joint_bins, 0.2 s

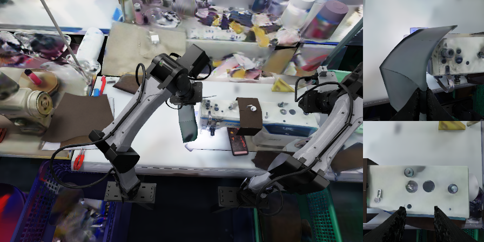R joints -38 89 117 -95 -17 -35, 266 -383 331, 47 0 -88, 0 -100 0, 33. L joints -41 100 125 -91 1 -39, 272 5 313, 30 -27 -92, -8 -96 26, 9. Camera -118 38 888, 47 0 -88, 4 -100 2

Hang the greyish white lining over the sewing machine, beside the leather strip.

128 128 128 128 128 128 89 116 148 143 129 129 115 0
